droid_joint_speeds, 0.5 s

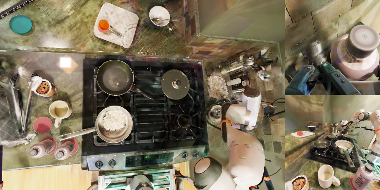R joints -44 40 -4 -78 -51 114 -72, 378 -666 104, -50 -58 -64, -76 65 0, 64. Camera 444 216 929, 13 -23 -96, -1 -97 23

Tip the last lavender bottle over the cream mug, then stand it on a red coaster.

[0.04, -0.21, 0.07, 0.08, 0.06, -0.35, -0.13, 0.73]
